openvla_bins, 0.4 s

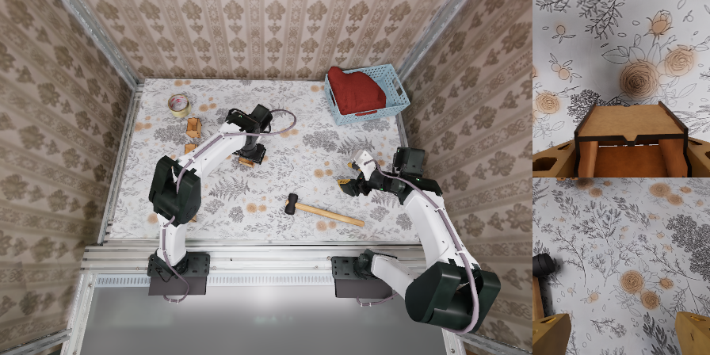R 260 -12 756, -62 -19 76, 59 -76 29, 65. L -64 -80 847, -4 20 98, 93 36 -4, 57. Camera 850, 1 -33 -94

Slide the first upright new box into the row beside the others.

128 128 128 128 128 128 177 46 140 122 114 169 204 129
